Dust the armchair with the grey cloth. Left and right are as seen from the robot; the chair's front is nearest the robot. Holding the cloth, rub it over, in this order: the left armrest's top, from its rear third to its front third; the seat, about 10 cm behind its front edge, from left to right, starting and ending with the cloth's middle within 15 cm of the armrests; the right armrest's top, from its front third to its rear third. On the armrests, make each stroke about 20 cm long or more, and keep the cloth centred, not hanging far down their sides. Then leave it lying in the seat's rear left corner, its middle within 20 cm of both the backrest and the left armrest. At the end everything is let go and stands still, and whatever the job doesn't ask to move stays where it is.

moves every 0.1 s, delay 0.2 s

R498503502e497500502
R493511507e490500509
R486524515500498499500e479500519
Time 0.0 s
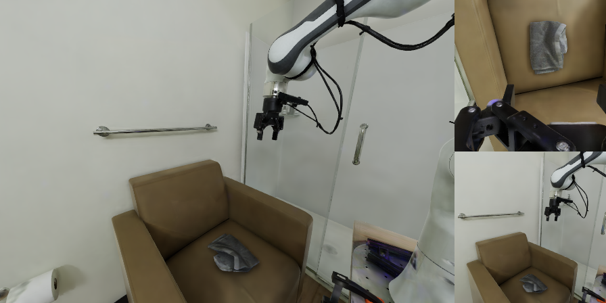C514 R539528399492600499417492444088e613438305

R477540524500497499500e465502532
R468558532499495499500e452505546
R463576538498495499500e442511560
R460594542496494500500e436520572
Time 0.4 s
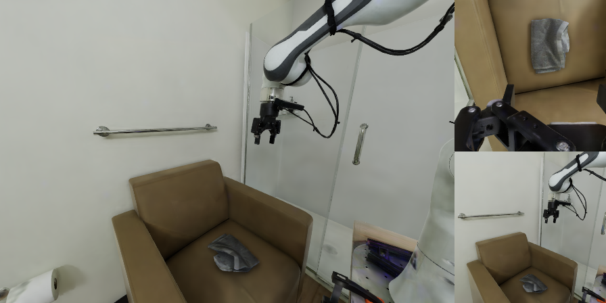C514 R535537403493600499418494443088e607439311

R459610541494494501500e435531583
R460623537493494503500e438543590
R462632530492495505500e445555593
R472595522494497505500e463544568
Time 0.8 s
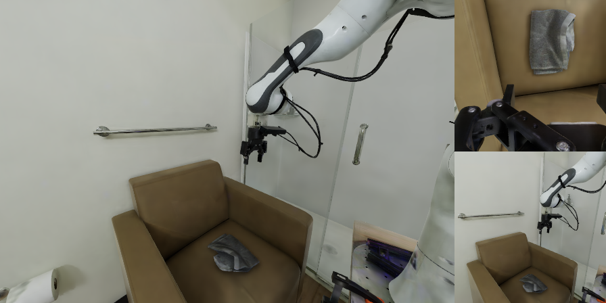C514 R525566412494600495422492438088e591445328

R474597515493498507500e471551566
R474598508493500509500e478558564
R474609500493501511500e483568567
R478617492492503511500e487577567
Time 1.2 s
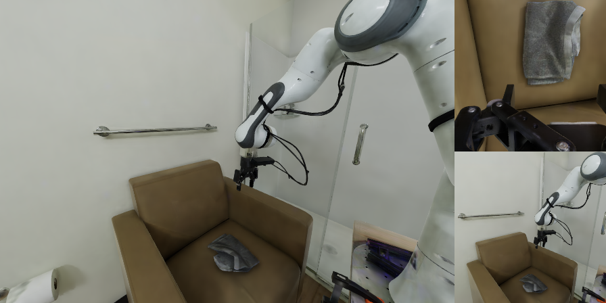C514 R519599415490599488424485437088e579460350

R481614487492504511500e492580562
R483602485493505511500e498577553
R484583487494506510500e503568541
R485561490496505509500e505554530
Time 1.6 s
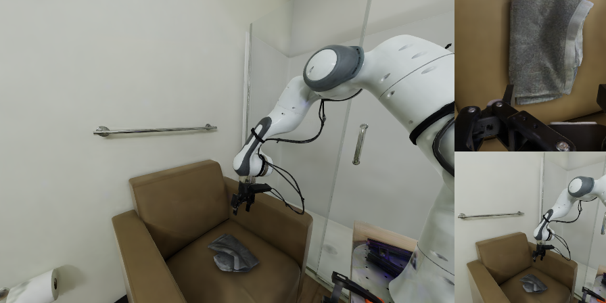C514 R516633409482597481424474441088e575479365

R487538496497504507500e506537520
R489517501499503506500e505520511
R491504505500502505500
R493497506500501504500
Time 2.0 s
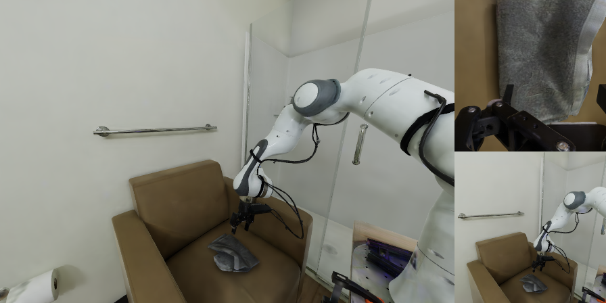C514 R514650405477595478423468445088e575493373

R495495504
R497496503
R498497501
R499498501
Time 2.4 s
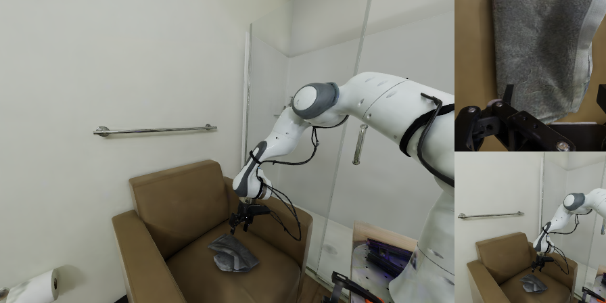C514 R512650406475594478423467445088e576494374

hold
hold
hold
hold
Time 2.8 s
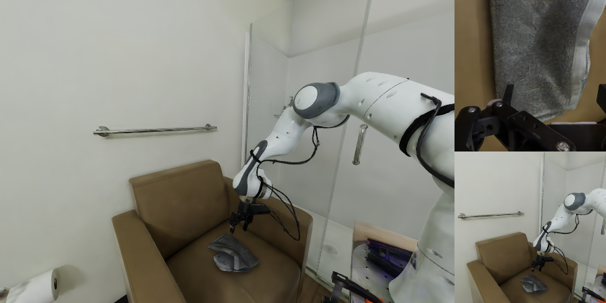C514 R512649407473594478424465446088e576494374

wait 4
R498515500500501499500
R496530502
R494543504500502499500
R494538506
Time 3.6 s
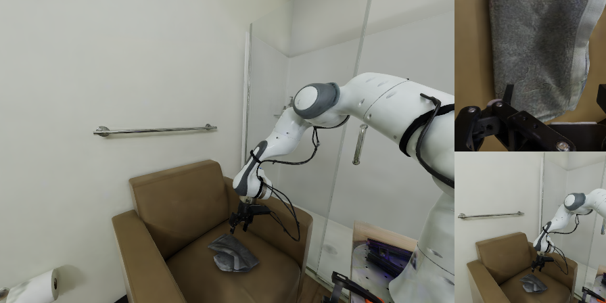C514 R512651406473594477423465446088e576497375

R494539507
R495536508
R496533509503500499500
R497530509503500499500
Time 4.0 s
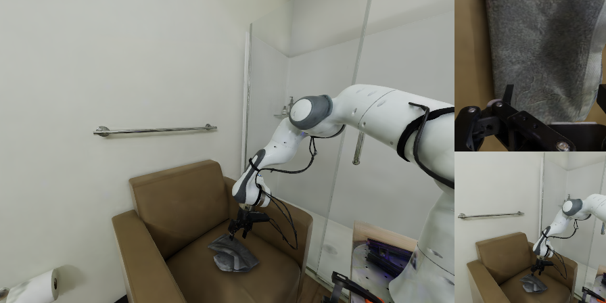C514 R511661405472593476422464448088e575505377

R498526509503500499500
R499522508503500498500
R499518508503499498500
R499515507503499498500
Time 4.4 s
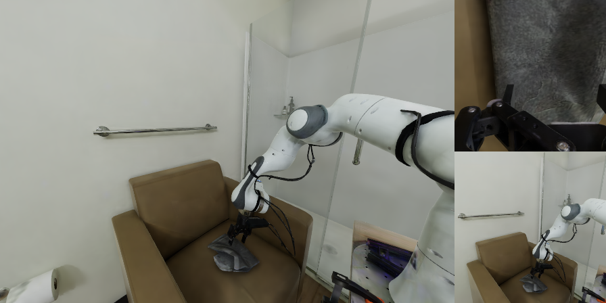C514 R510668406471593477422463449088e575512378

R499514507503499498500
R500514506503499498500
R501514506503498498500
R502513506503498498500
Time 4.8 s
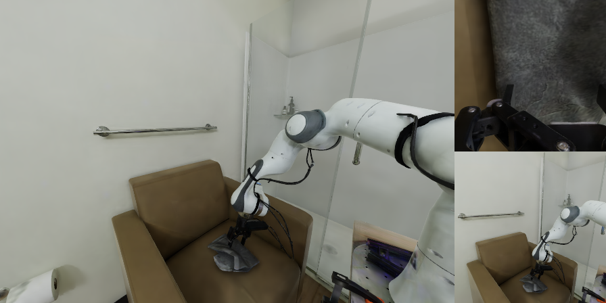C514 R509671406471593477422463450088e574515378

R502510506503498498460
R502508506503499497460
R502507505503499497460
R502508502502498497460
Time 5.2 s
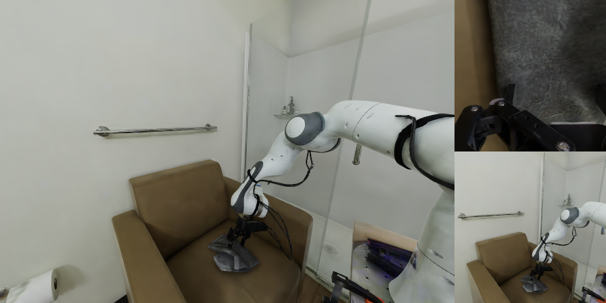C514 R509672407470593478422463449075e574517378

R502508500502498497460
R503509498501498497460
R502509495501498497460
R499509492501498498462
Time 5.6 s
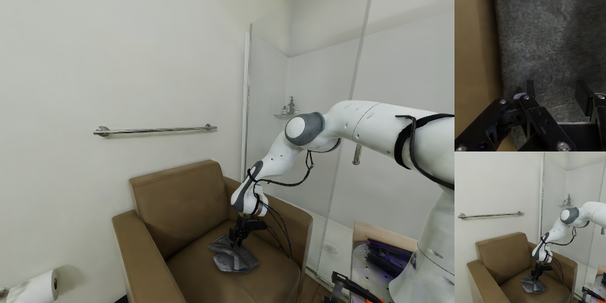C514 R510672409471593479422464449039e574517378

R499508492501498498464
R499508492501498498464
R499508492500498498464
R499508492500498498490
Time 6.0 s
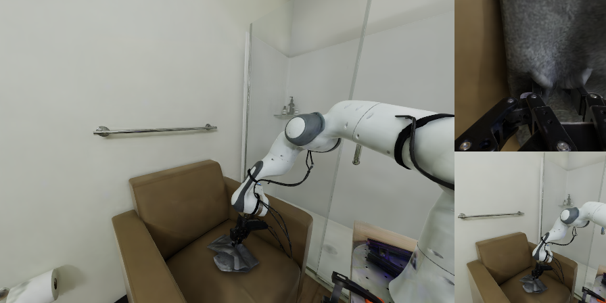C514 R510672409471593479422464449036e574515378

R499508492500498498490
R499508492500498498490
R499508492500498498490
R499508492500498498490
R499508492500498498490
R499508492500498498490
R499508492500498498490
R499508492500498498490
R499508492500498498490
R499508492500498498490
R499508492500498498490
R499502492501498498490
R498496492501498498490
R492473490502497499490
R487450489503495500490
R479430487504494501490
R477417487504494501490
R476414487505494500490
R475415485505495500490
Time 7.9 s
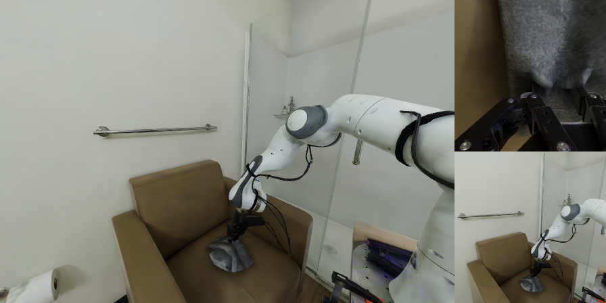C514 R502659408468593480425462445036e574507376

R473420483504496499490
R470423482503496499490
R469426482503496499490
R467427483502497500490
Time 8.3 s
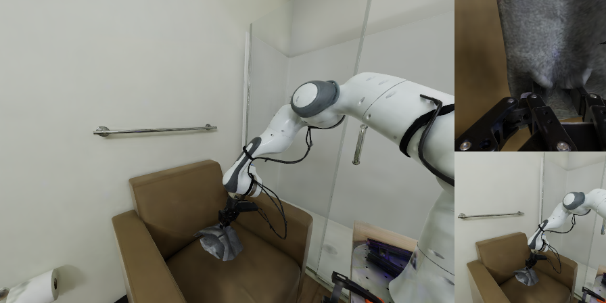C514 R491637407465592484430463439036e572491371

R467427483502497500490
R466428484502497500490
R464430484503497500490
R460433483503497500490
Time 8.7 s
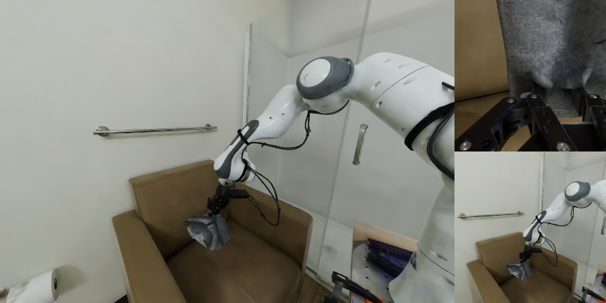C514 R477617404463592485434463434036e570480363

R453439482503497500490
R447445483504496501490
R448457486504496501490
R453468489504496501490
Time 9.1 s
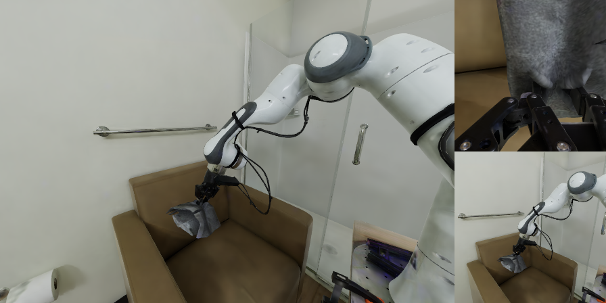C514 R463599399460591487439463430036e567473356

R457477492504496501490
R470486497503498500490
R468491498503498500490
R464494497503498500490
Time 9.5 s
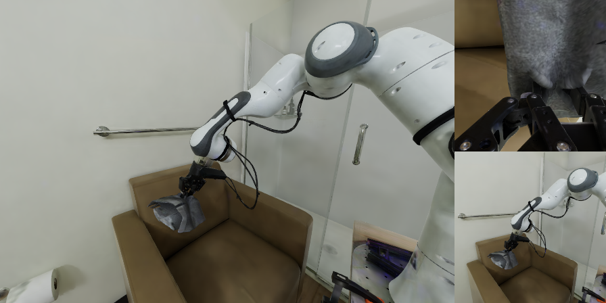C514 R448590394456589488444462426036e563473352

R456495496504497501490
R463497497504497500490
R460498496504497500490
R458499496504498501490
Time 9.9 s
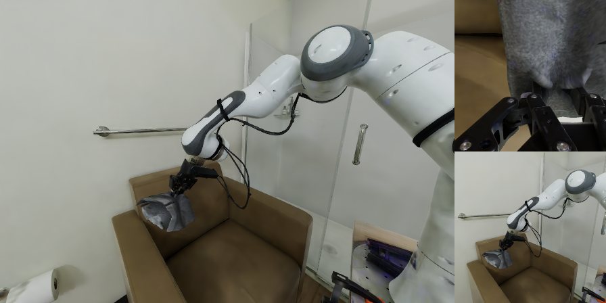C514 R438587391453588488448462424036e559476351

R453499496504497501490
R461500498504498500490
R459502497504498501490
R457503497504498501490
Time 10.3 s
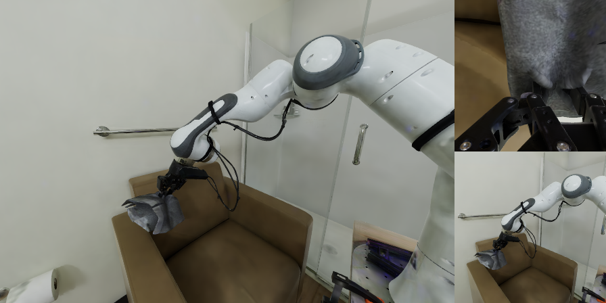C514 R427586388451586489452462421036e554481350

R452503496505497502490
R461503498504498501490
R462514499504498501490
R464524501504499501490
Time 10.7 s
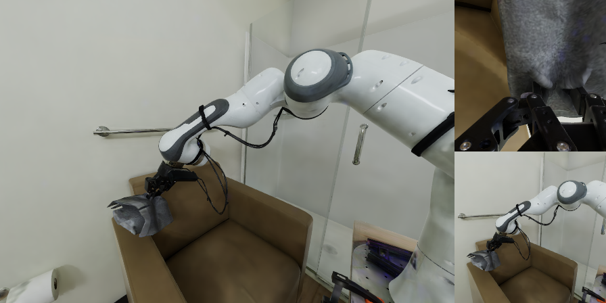C514 R415586385448585489456463418036e549489349

R462532502505499502490
R470527503505499501490
R476533505505499501490
R481537507505500502490
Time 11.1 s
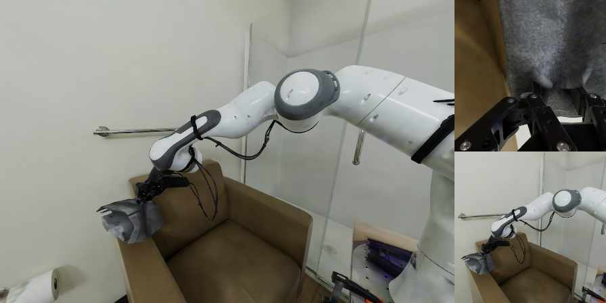C514 R407594384446583489459462417036e544499348

R483542509506500502490
R486535508506500502490
R490535504505499500490
R495537500504498499490
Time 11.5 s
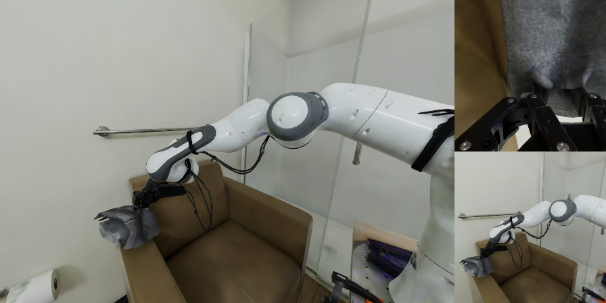C514 R403601386442581492459462417036e541509347

R499540500504498497490
R501542500503498497490
R502531501503498496490
R501516501503499496490
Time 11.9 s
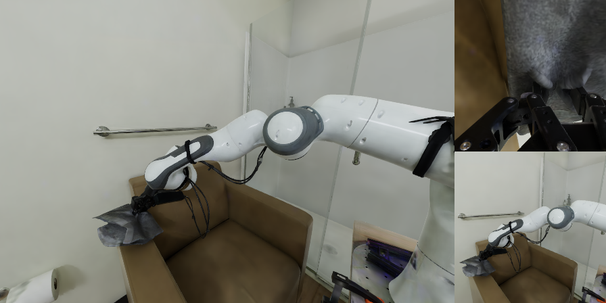C514 R402609386442581491459462417036e539517346

R508509495501499494490
R516509489500500491490
R528511479497503487490
R540513470494505482490
